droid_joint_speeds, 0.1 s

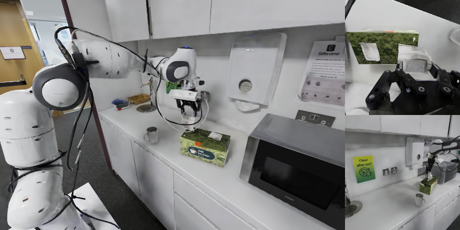R joints -15 10 5 -92 4 110 -26, 646 -97 243, 15 3 -99, -25 97 0, 64. Camera 54 -540 587, 65 63 -42, 68 -73 -3

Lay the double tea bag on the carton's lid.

[-0.11, -0.07, -0.13, -0.19, 0.05, 0.10, -0.22, 0.72]
